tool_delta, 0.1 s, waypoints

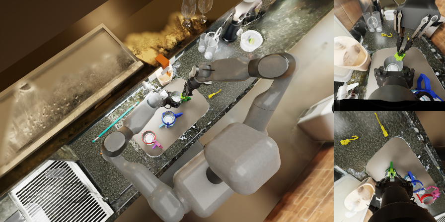R 106 1149 457, -27 96 0, 2 0 -100, 20. L 65 1226 462, 50 78 38, 60 1 -80, 89. Camera 1272, 0 96 29, 100 0 0

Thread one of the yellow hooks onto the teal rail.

R503501490499501500501 L502500477500500500501
